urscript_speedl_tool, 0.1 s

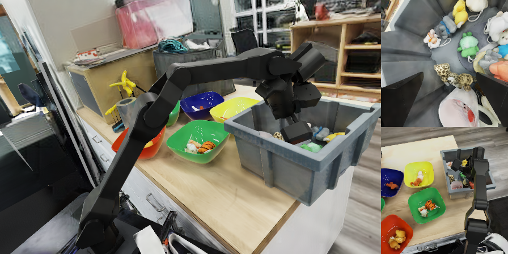R 206 334 533, 28 85 45, 7 45 -89, 86. Camera 465, -10 47 88, 98 21 0

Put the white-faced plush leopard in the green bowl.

speedl(in_tool([-0.019, 0.005, 0.004, -0.04, -0.08, 0.02]), a=5)
rq_move(0)
